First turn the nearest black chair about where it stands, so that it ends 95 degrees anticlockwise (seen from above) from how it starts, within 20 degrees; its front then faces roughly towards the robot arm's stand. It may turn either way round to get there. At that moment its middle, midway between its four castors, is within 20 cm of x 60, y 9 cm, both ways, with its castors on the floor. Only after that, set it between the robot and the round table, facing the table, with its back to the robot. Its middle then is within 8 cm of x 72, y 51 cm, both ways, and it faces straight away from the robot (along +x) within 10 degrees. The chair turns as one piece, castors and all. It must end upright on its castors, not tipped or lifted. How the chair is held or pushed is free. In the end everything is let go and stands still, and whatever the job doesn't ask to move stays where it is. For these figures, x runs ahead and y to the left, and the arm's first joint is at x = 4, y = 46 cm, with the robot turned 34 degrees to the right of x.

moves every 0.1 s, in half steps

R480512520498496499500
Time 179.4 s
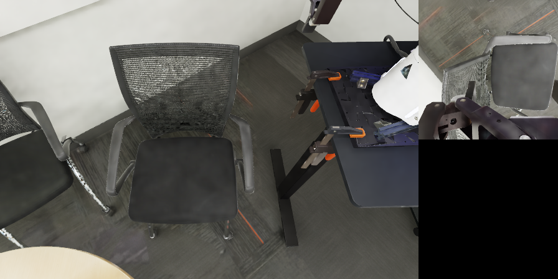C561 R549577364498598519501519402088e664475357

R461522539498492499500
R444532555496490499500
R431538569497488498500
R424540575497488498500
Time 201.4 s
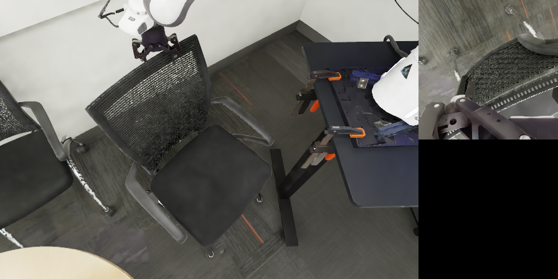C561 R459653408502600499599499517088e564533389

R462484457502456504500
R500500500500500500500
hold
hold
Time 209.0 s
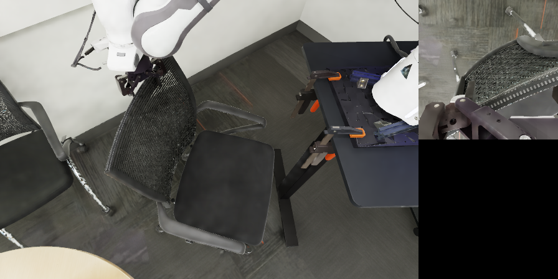C561 R452652376502600500578499562088e560536378

R475490456500462503500
R474490451499462502500
R474490448499462502500
R473492445499462502500
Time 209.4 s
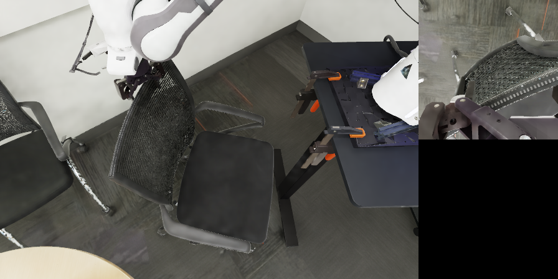C561 R452652373502600500575499566088e559536377

R500500500500500500500
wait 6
R496500499499494502500
R490500500500490503500
R490500497500482503500
R489500494499474502500
R487498490499472502500
R486496485499472502500
R486496479499470502500
R484494475499468502500
R482492467499466502500
R480492463499464502500
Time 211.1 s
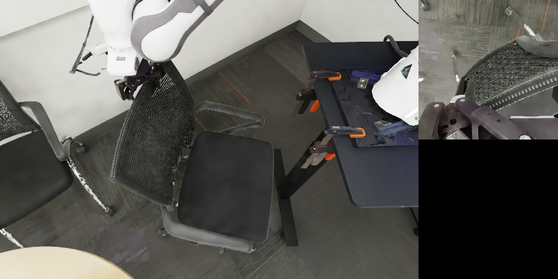C561 R452652373502600500574499567088e559536377

R479492457500464503500
R477492453500464503500
R477492450500464503500
R477492448499464502500
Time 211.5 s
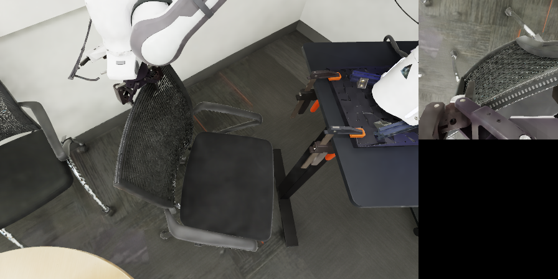C561 R451652370501600500571499570088e559536376

R500500500500500500500
R500500500
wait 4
R496500499499494502500
R490500500499490502500
R490500497499482502500
R490500493499474502500
R490498490499474502500
R489498484499472502500
R490496480499472502500
R489494474499470502500
R490494467499468502500
R487492460499466502500
R488492456499464502500
R486492452499464502500
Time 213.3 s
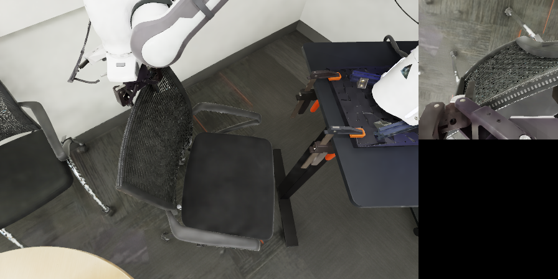C561 R451652368501600501569499573088e559536376

R485492449499464502500
R485492446498464503500
R485492444499466502500
R485492444499466502500
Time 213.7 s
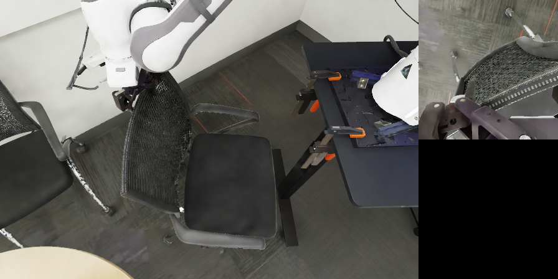C561 R451652364501600501565499576088e559536374

R484492441499466502500
R485492439497466500500
R484494448497468500500
R484494451497470500500
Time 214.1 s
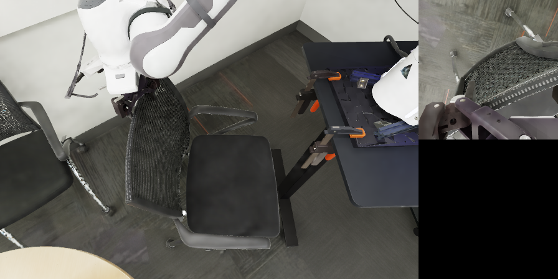C561 R451651359501600501561499579088e558536372

R485494454496470502500
R483494455498470503500
R483494455498470503500
R485494454499470502500
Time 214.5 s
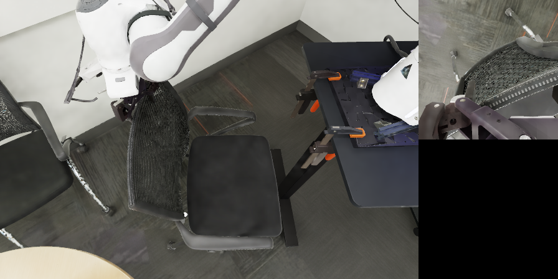C561 R451651356501600501558499581088e558536371

R484490461497486500500
R481488468497502500500
R482488474499550502500
R484490475499596502500
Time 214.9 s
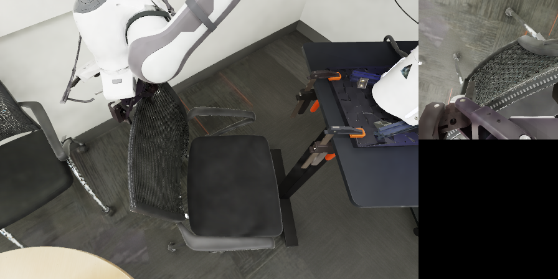C561 R450650354500600500567499574088e558536370

R488494479497584500500
R494500481498554499500
R495500484498526499500
R496500485500512500500
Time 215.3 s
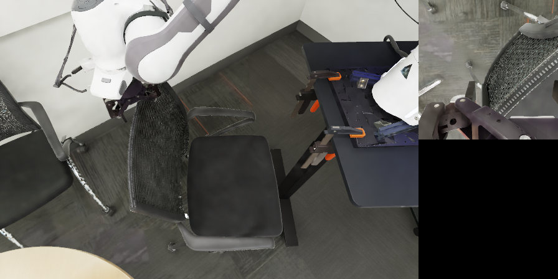C561 R449650354500600500585500553088e558536369

R496498485500506500500
R498500483
R499498484
R498498489
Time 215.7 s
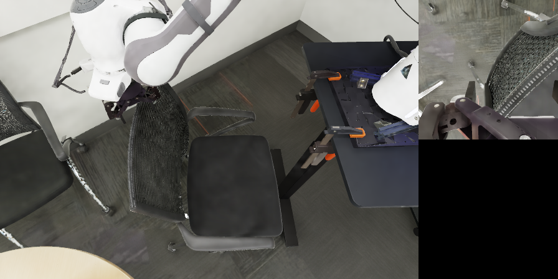C561 R449650352500600500586501551088e558536368

R501498496
R502500501
R502502504
R502502504
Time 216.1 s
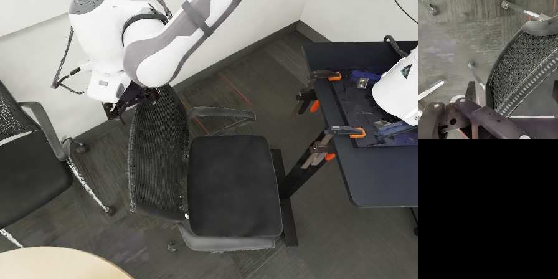C561 R448650352499600500586501551088e558536367

hold
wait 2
R503500500500542497500
R503500500498584499500
R500500500500618500500
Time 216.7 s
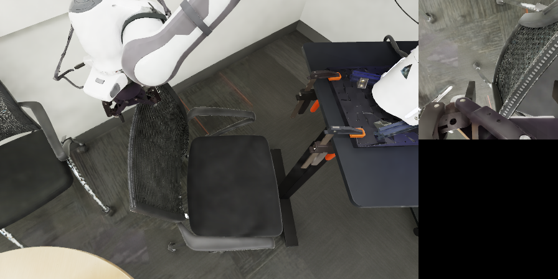C561 R449650352501600499596500529088e557536366

R498500499503632500500
R497498498503640500500
R497496498504642501500
R496496499503644502500
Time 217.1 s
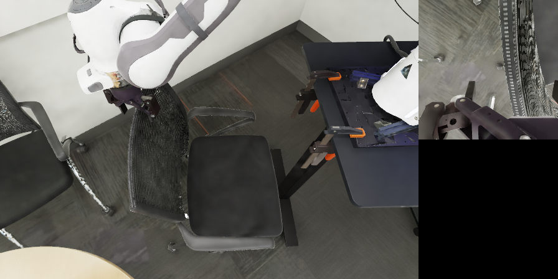C561 R449650352502600499591498460088e557536363

R496496502503644502500
R499506502503618502500
R504518501503592502500
R504518501503562502500
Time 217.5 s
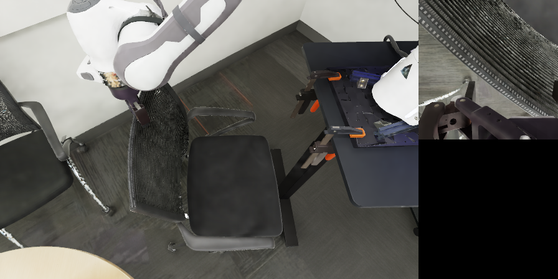C561 R449650352502600499554498416088e557536360

R504516501503546502500
R502514504502540504500
R501512506502542504500
R497508510502532504500
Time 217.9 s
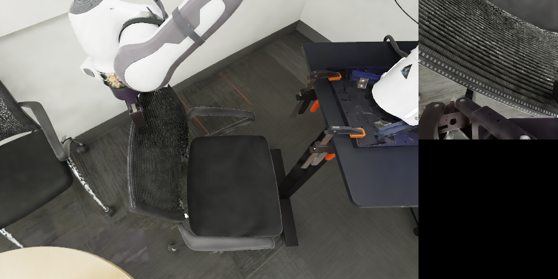C561 R450651352502600499537498407088e557535359

R493504512502524504500
R491500518502522504500
R489498524502524504500
R487494530502528504500
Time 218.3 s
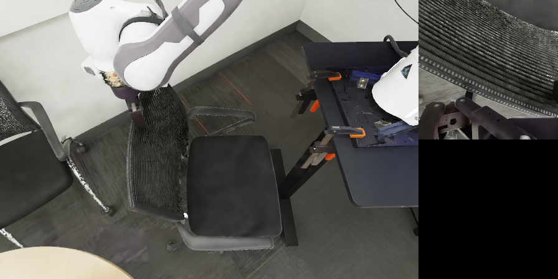C561 R450651353502600499534498406088e557535359

R487492535502530504500
R484488538504532505500
R485484541504534505500
R482482544504538505500
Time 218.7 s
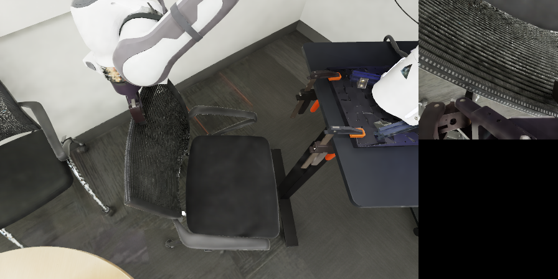C561 R450651356503600499529498404088e557535360

R483478547504540505500
R481478548504540505500
R480480547504540505500
R478480546504540505500
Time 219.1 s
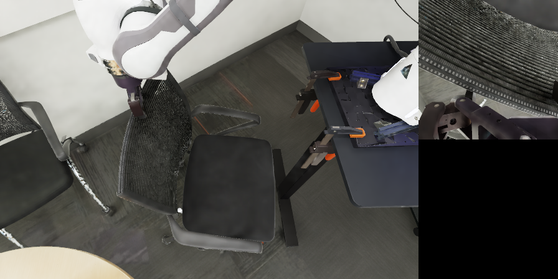C561 R450650361503600499522498403088e557535361

R478480546504540505500
R478482546504540505500
R478482546504540505500
R478482546504540505500
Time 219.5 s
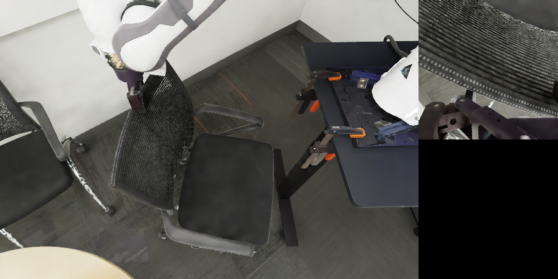C561 R450650367503600499513498401088e557535363

R478482546504540505500
R478484546504540505500
R480484547504540505500
R483484547504540505500
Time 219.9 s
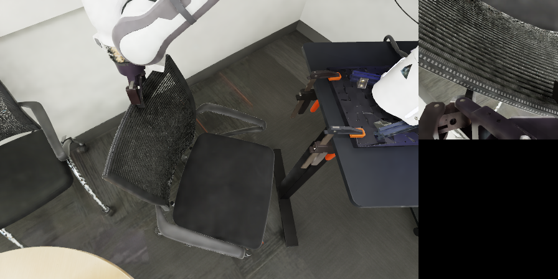C561 R450650371503600498505498400088e557535364

R484484548504540505500
R486486549504540505500
R486486549505540506500
R489486549505540506500
